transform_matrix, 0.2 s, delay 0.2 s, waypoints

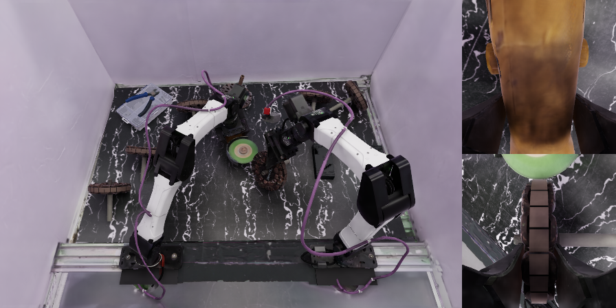R 272 -89 139, 6 58 -81, 56 -70 -45, 29. L 442 36 34, 31 -1 -95, 31 -94 11, 65. Camera -175 19 951, 51 3 -86, 0 -100 -3
right matrix: 0.829 0.556 0.064 0.272 0.423 -0.697 0.578 -0.089 0.367 -0.452 -0.813 0.139; gripper: 0.029
left matrix: 0.896 0.315 0.314 0.442 0.333 -0.943 -0.006 0.036 0.294 0.110 -0.950 0.034; gripper: 0.065

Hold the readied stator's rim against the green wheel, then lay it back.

right matrix: 0.827 0.560 0.039 0.278 0.425 -0.671 0.608 -0.078 0.367 -0.486 -0.793 0.132; gripper: 0.000
left matrix: 0.894 0.319 0.316 0.444 0.341 -0.940 -0.018 0.034 0.292 0.124 -0.948 0.030; gripper: 0.024
